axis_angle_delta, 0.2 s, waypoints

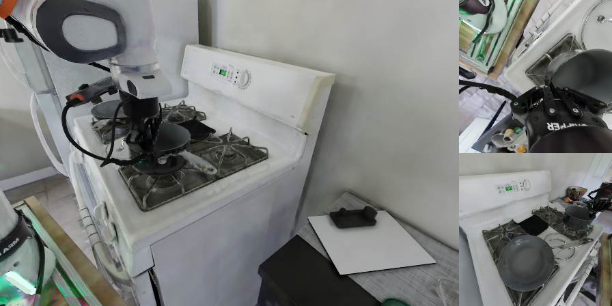R 301 -71 144, -2 2 -100, 83 55 0, 5. Camera 52 -494 445, 69 50 -53, 61 -79 4

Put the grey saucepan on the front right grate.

position: 0.1 -0.6 -0.2; rotation: -0.83 -0.55 0.04 1.6; gripper: 0.0
